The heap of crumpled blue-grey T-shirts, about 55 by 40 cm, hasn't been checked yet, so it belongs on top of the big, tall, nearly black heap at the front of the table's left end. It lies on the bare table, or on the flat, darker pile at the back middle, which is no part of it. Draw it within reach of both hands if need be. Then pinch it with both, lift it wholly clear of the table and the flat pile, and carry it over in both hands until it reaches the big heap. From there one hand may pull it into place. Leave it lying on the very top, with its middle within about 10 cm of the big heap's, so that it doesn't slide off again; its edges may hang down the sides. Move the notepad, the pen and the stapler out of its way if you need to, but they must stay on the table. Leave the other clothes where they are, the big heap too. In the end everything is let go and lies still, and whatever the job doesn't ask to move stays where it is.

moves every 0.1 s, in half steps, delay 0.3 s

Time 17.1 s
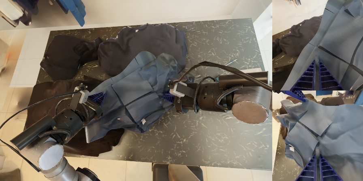C571 R505635286422559521525498597010e609584228 L448630289542555572585505447010e428636197

R493496493e505516509 L500484504
R491490495 L502484504
R492490497 L502482504
R492490497 L502482504
R494492497 L502486504
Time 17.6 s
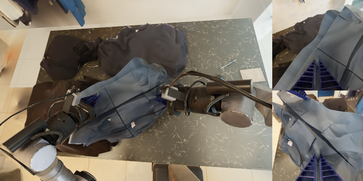C571 R500638284420557520523497597010e608590232 L441631288539555574586506450010e427636194

R496494498 L502488502
R496496500 L502492502
L502496500
hold
hold
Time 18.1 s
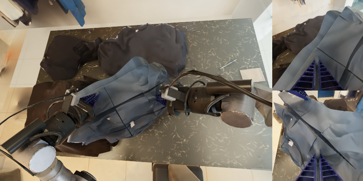C571 R499637284420556520523498597010e608590232 L441630289539554575586506450009e427636194

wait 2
R496508498500500502491 L500508500
R494516495500502504491 L500516498
R493538489499502508491 L501534494500500502491
R492552485501502512491 L499548492500500504491
R492568479499502512491 L501556488497500506491e501530472
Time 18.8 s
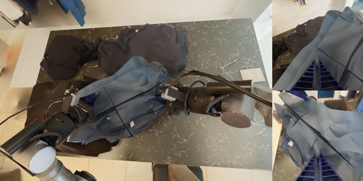C571 R499637284419555521524497597010e608591232 L441630289539553575586507450009e427637194

R493572477499500512491 L502556486e501528470
R496550481499500508491 L503536490
R498542484499500506491 L507526493500502504491
R496540485501500506491 L509524493
R498546484499498506491 L509528491498502504491
